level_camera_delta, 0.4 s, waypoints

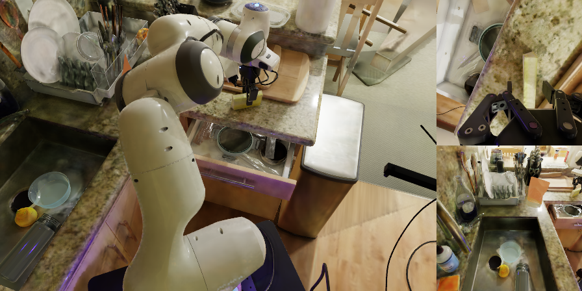R 113 795 828, 0 100 -3, -20 3 98, 57. Camera 1003, 1 80 61, 100 -1 0

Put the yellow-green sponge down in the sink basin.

R503523504503497500496
